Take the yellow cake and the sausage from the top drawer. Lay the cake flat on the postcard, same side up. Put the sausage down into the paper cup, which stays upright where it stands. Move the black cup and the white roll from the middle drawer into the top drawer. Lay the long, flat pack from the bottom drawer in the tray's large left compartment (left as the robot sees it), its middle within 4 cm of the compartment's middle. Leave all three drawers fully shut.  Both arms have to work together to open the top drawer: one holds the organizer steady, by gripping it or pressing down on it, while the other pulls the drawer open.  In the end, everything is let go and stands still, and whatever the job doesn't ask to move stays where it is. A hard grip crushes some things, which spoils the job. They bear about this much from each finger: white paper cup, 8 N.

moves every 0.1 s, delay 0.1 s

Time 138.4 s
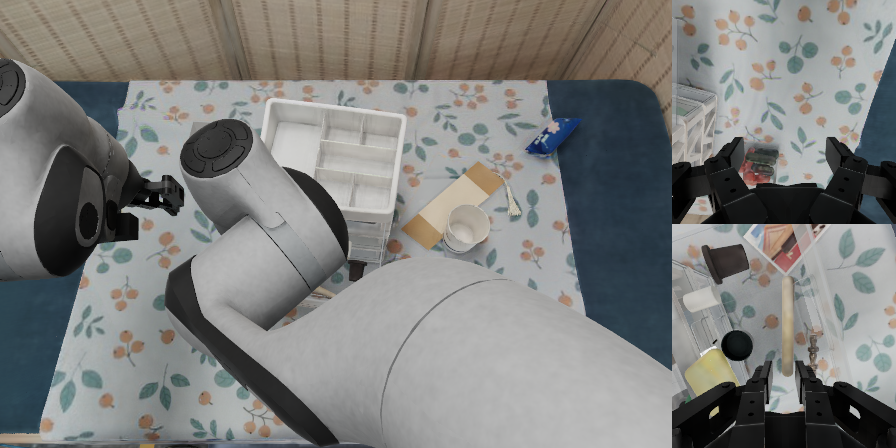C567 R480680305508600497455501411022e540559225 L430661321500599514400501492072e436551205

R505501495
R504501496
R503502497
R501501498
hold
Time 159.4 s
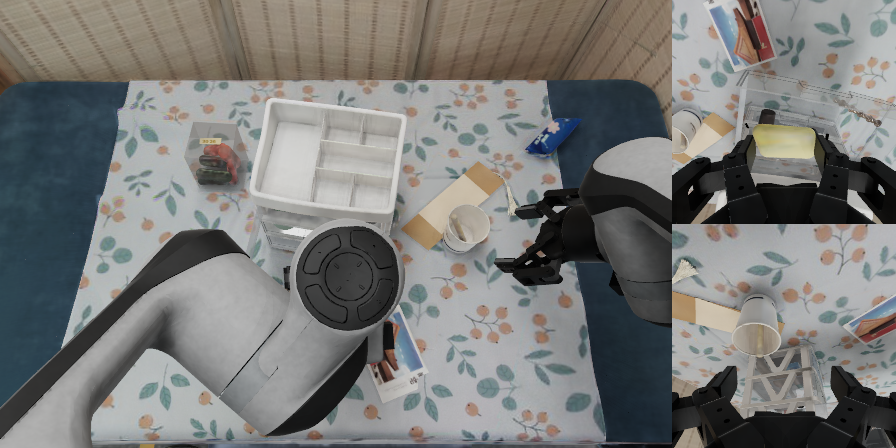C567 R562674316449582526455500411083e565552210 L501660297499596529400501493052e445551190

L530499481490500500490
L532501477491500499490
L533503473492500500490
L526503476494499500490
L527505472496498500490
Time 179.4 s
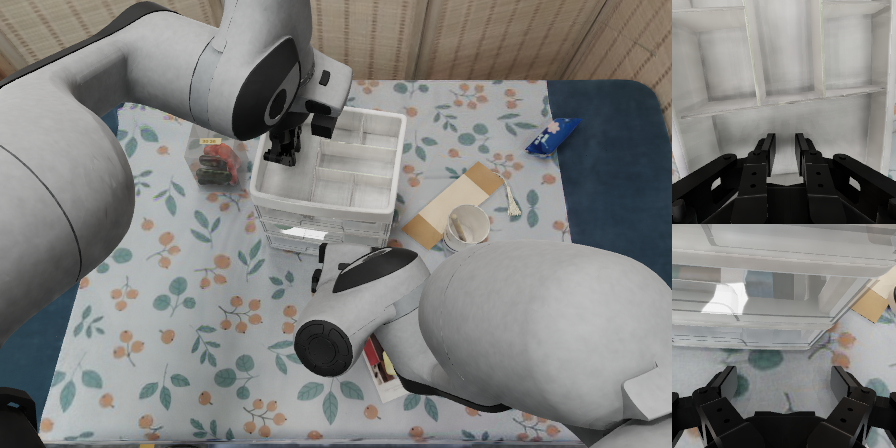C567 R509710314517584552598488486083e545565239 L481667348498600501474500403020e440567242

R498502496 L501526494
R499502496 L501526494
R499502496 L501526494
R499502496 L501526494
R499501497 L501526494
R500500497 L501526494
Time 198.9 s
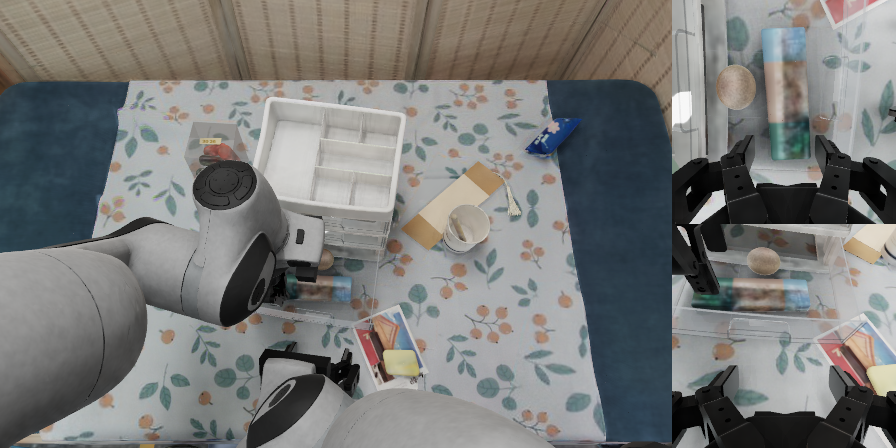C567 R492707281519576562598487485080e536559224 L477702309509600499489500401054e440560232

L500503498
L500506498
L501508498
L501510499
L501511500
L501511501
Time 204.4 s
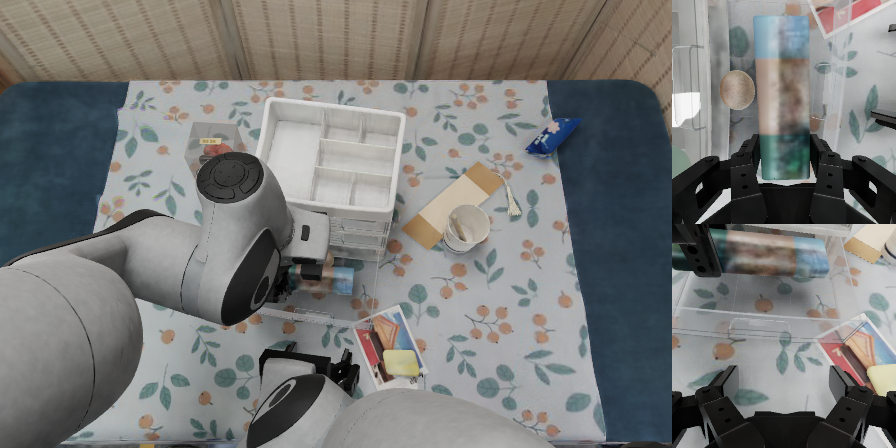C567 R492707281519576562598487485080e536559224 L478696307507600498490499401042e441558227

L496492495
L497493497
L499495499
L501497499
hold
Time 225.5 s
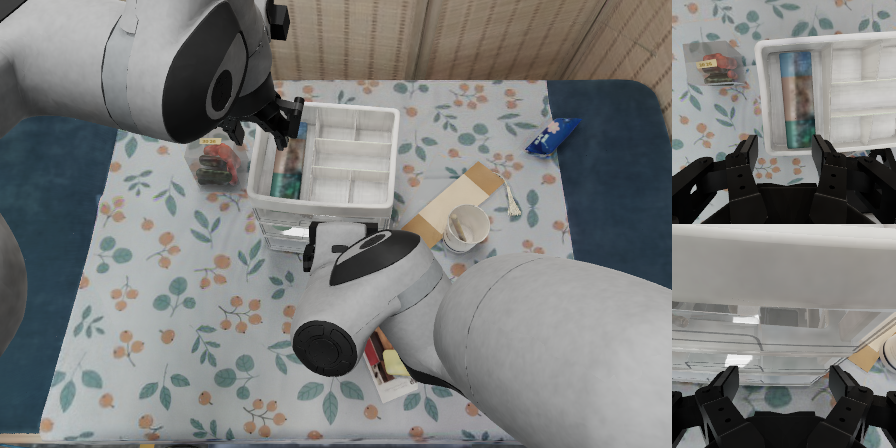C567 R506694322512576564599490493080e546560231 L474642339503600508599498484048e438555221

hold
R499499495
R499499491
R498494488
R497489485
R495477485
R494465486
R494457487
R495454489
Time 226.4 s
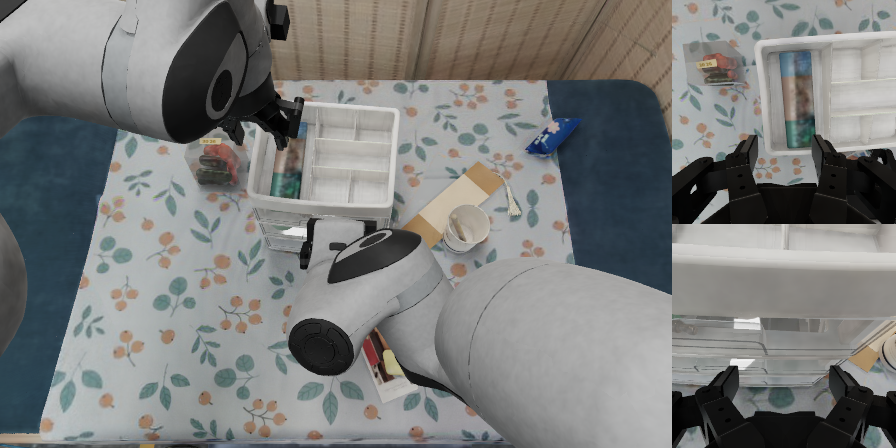C567 R505690322512576564599492491080e547558229 L474642339503600508599498484048e438555221

R498461491
R500471492
R501483492
R502490493
R502493494
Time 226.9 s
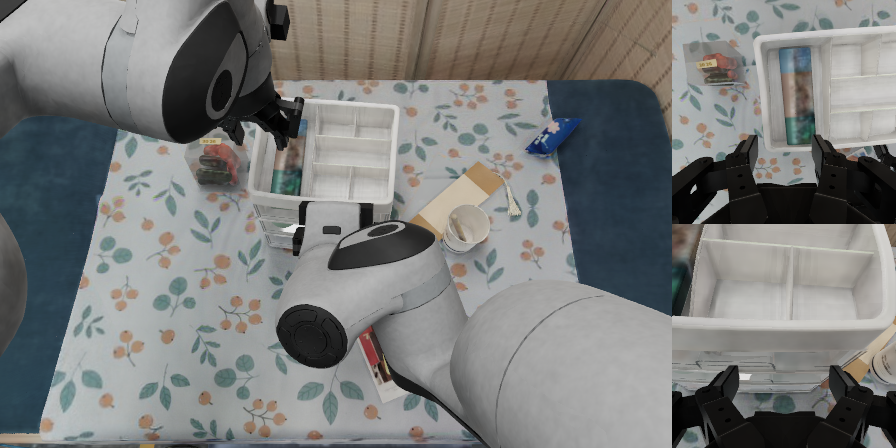C567 R503680324512576564599492492080e548555222 L474642339503600508599498484048e438555221

R502493494
R502493494
R502493494
R502494494
R502494494
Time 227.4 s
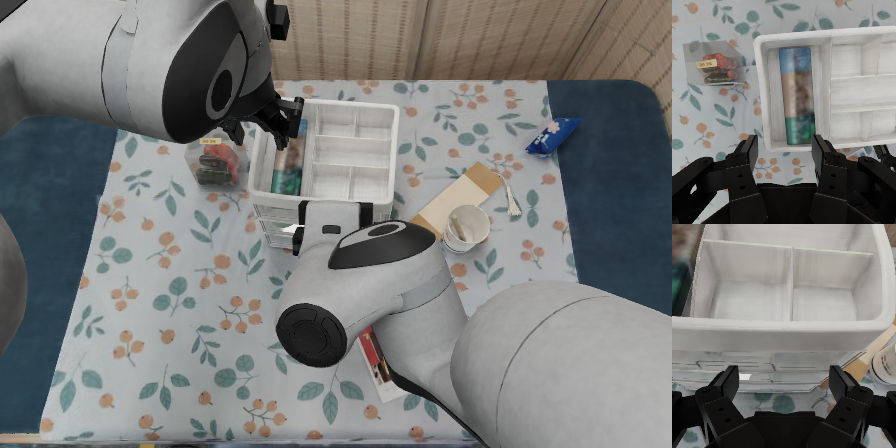C567 R503680324512576564599491492080e548555222 L474642339503600508599498484048e438555221

R502494494
R502495494
R502497494
R502500494
R501503495
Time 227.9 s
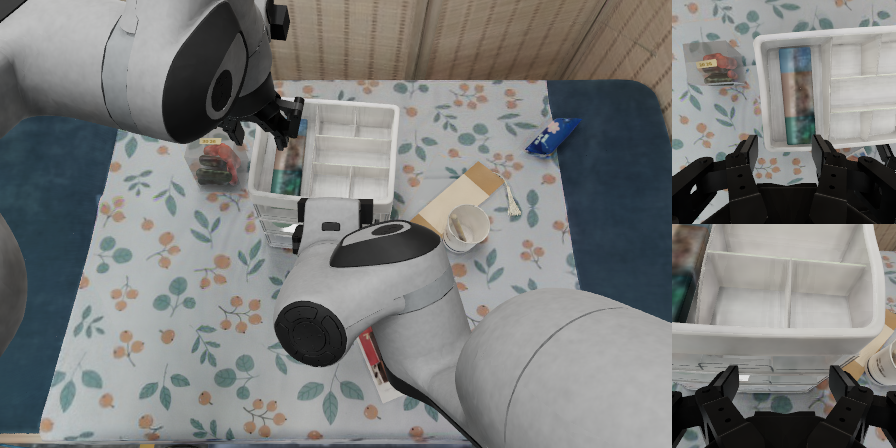C567 R504678324512576564599490492080e549555220 L474642339503600508599498484048e438555221

R500504496
R499503499
R499502500
R499501501
R499501502
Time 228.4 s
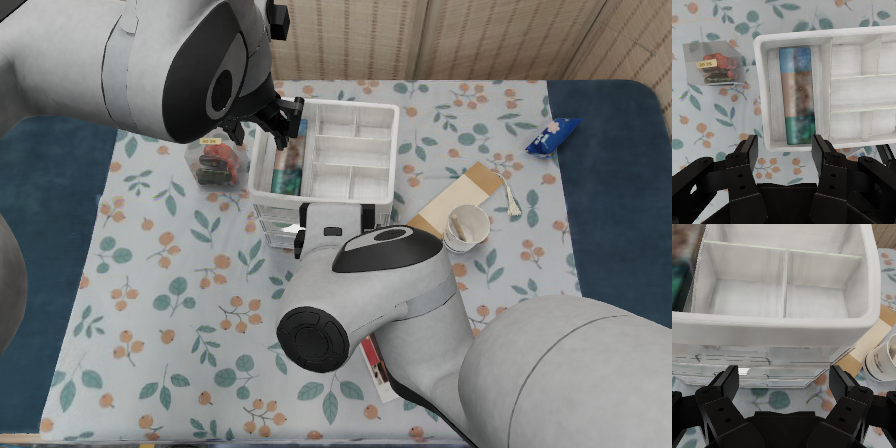C567 R504678322513576564599490493080e549554219 L474642339503600508599498484048e438555221

R499501502
R499501502
R499501502
R499501502
R499501502
R499501502
R499501502
R499501502
R499501502
R499501502
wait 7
R501499495
R501499490
R502499482
R504499477
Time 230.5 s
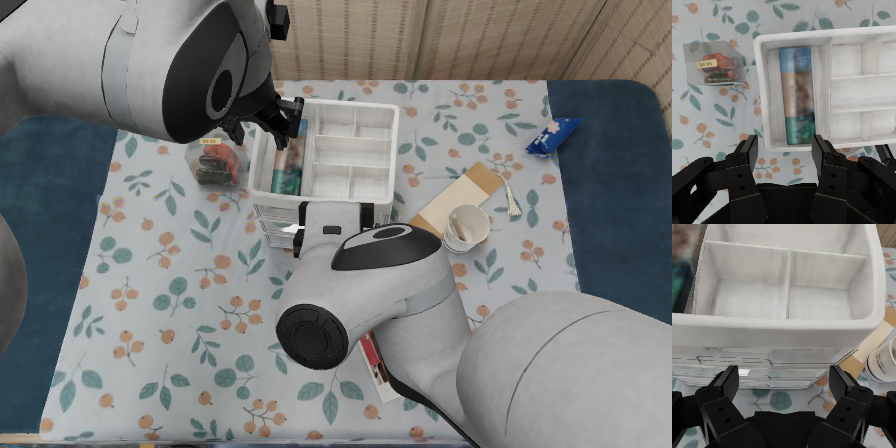C567 R504679322512576563599490493080e549555220 L474642339503600508599498484048e438555221

R505498474
R505495474
R505493476
R504492481
R504492482
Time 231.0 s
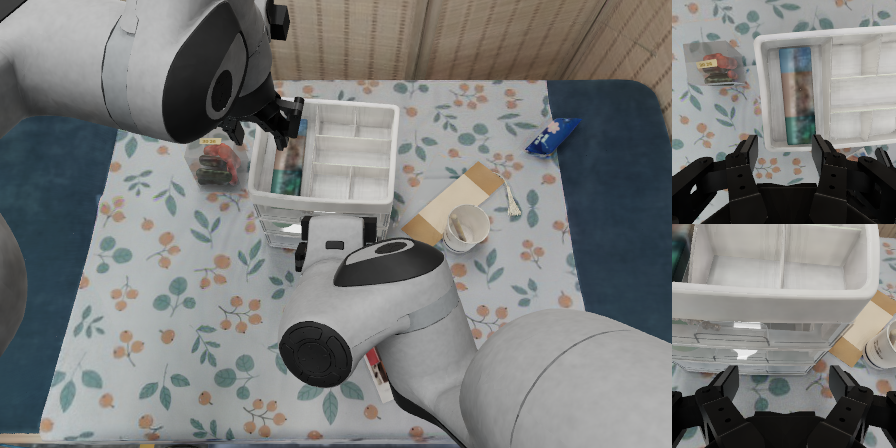C567 R505680317512577562599491492080e549554217 L474642339503600508599498484048e438555221

R504493482
R504494481
R504494481
R503494483
R503494486
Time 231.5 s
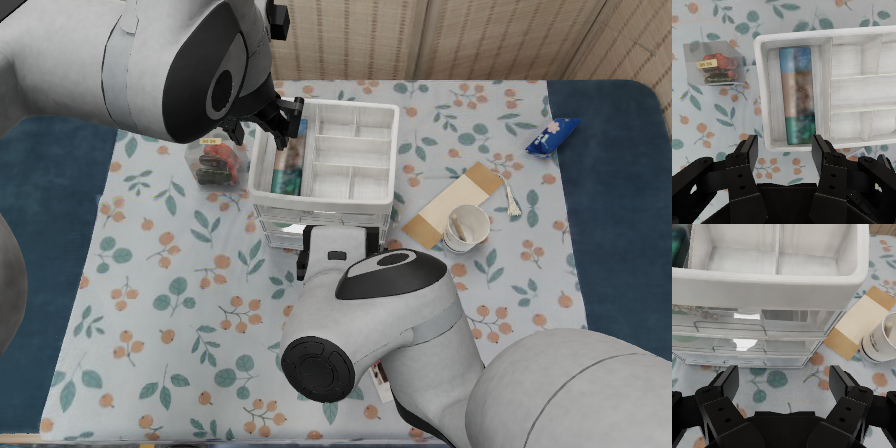C567 R505680314512577562599491492080e550553215 L474642339503600508599498484048e438555221

R503494489
R503494491
R502494491
R502494491
R502495492
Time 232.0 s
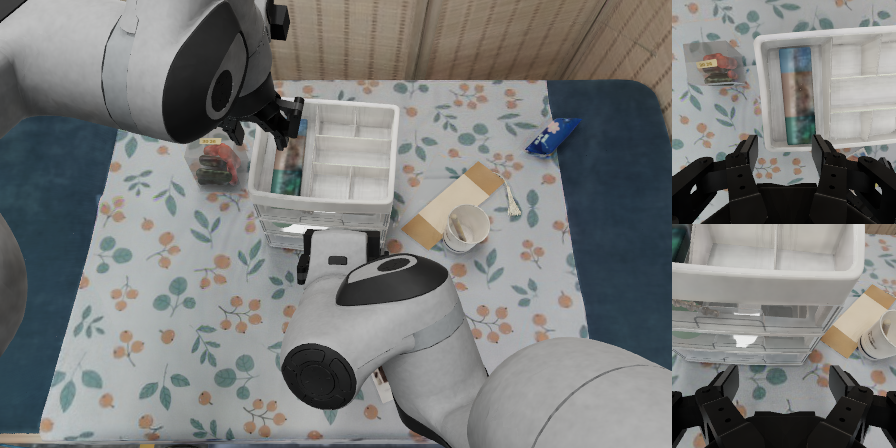C567 R505680313512577562599491492080e550553213 L474642339503600508599498484048e438555221

R502495494
R502497497
R502499500
R501500502
R501501502
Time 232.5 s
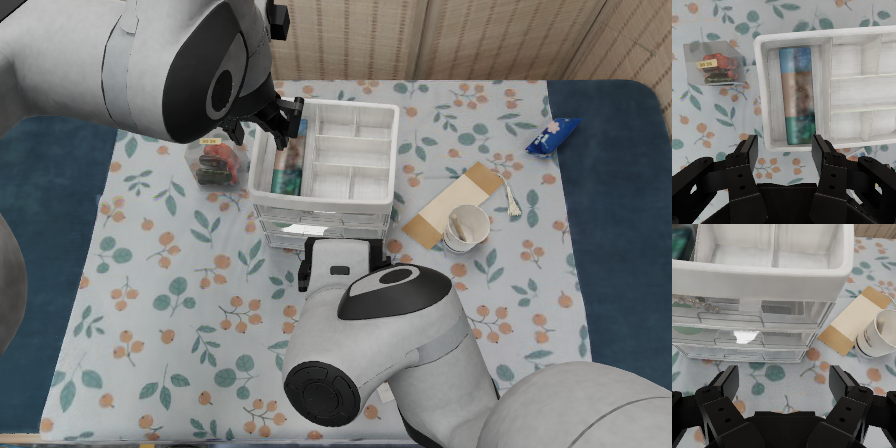C567 R506678310512576564599491493080e550552210 L474642339503600508599498484048e438555221

R501502502
R500502502
R500502502
R499502502
R499502502
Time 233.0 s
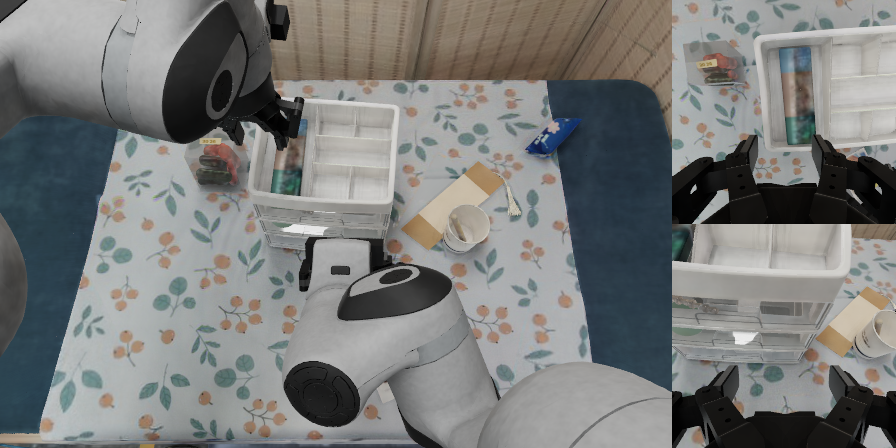C567 R506678311512576564599490492080e550552210 L474642339503600508599498484048e438555221

R499502501
R498502501
R498502501
R498502502
R498501502
R499500502
R499499502
R499499502
hold
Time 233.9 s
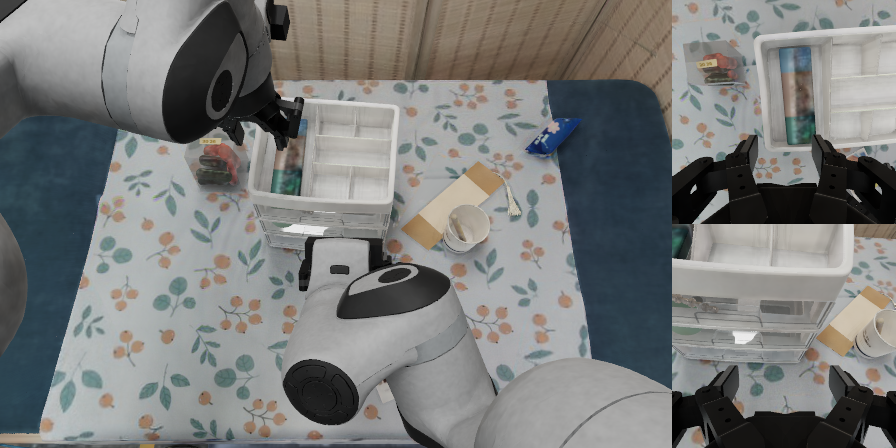C567 R506678311512576564599490492080e550552211 L474642339503600508599498484048e438555221

hold
hold
hold
hold
hold
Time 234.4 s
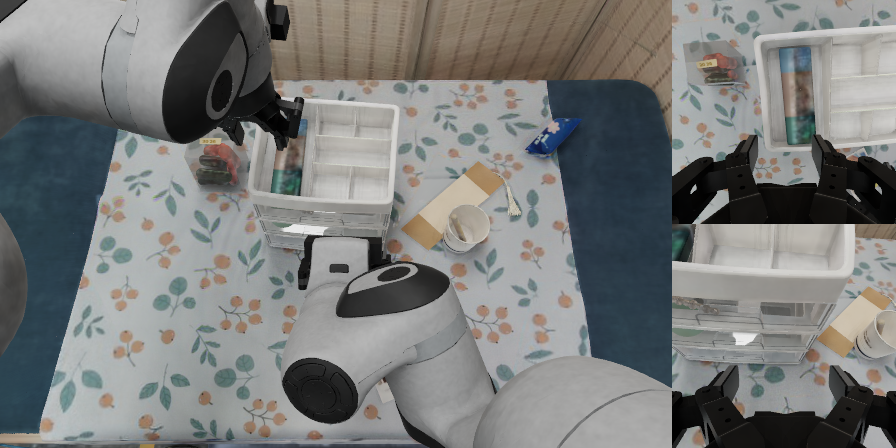C567 R506678311512576564599490492080e550552211 L474642339503600508599498484048e438555221

hold
hold
hold
hold
hold
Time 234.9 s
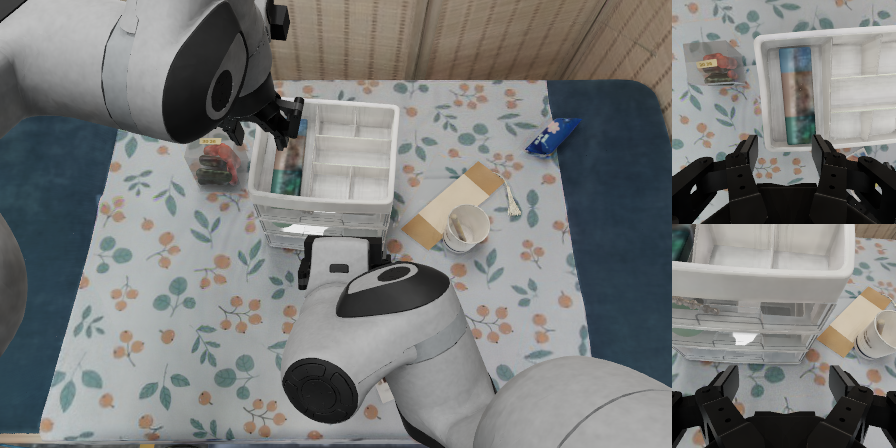C567 R506678311512576564599490492080e550552211 L474642339503600508599498484048e438555221

hold
hold
hold
hold
hold
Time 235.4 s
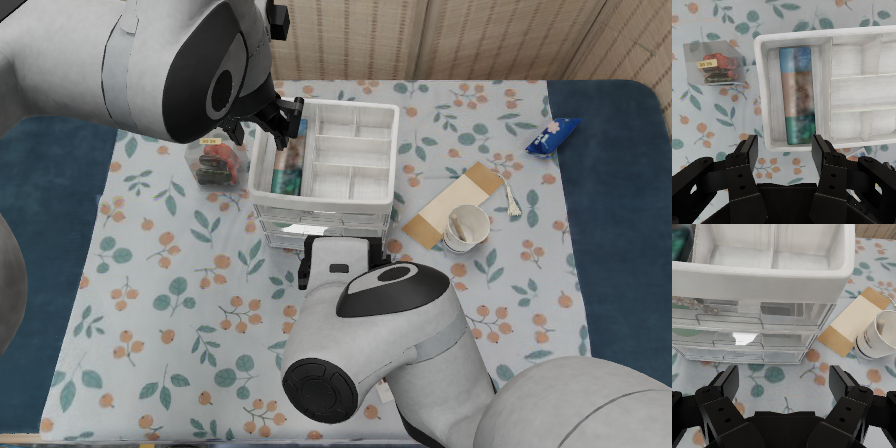C567 R506678311512576564599490492080e550552211 L474642339503600508599498484048e438555221

done
